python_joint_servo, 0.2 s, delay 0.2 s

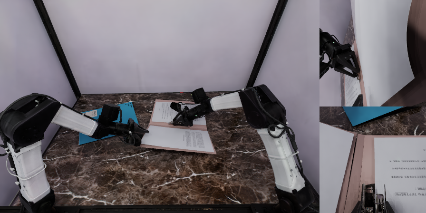R joints 28 134 93 -13 -43 -42, 441 -67 26, 9 80 -59, 99 -13 -3, 28. L joints -29 107 49 23 46 95, 318 82 75, 13 -90 -42, -46 32 -83, 24. Camera -185 2 657, 77 1 -64, 0 -100 -2
right.servo_j([0.483, 2.344, 1.621, -0.228, -0.758, -0.737])
right.gripper.move(0.028)
left.servo_j([-0.512, 1.866, 0.860, 0.394, 0.802, 1.654])
left.gripper.move(0.024)

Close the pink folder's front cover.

right.servo_j([0.490, 2.342, 1.611, -0.205, -0.739, -0.744])
right.gripper.move(0.016)
left.servo_j([-0.481, 1.928, 0.811, 0.670, 0.927, 1.385])
left.gripper.move(0.008)
